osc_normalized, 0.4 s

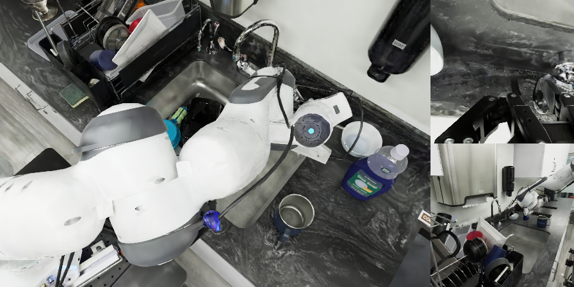R 767 -274 91, 67 17 -73, -25 97 -1, 34. Camera 176 -387 899, 34 29 -89, 64 -77 0

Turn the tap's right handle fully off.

[0.064, -0.024, 0.001, 0.002, 0.000, -0.003, 0.25]
